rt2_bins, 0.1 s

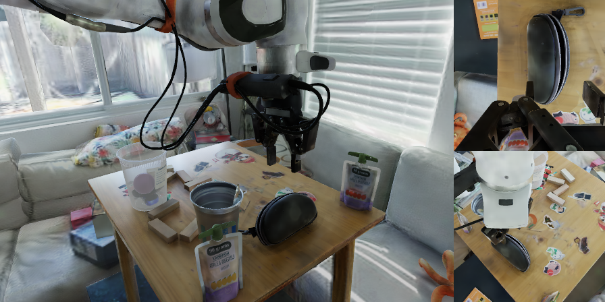R 575 -151 149, -3 -10 -99, 7 99 -10, 57. Camera 128 -458 398, 64 66 -38, 71 -70 -3

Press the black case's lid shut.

0 128 129 124 130 128 129 182
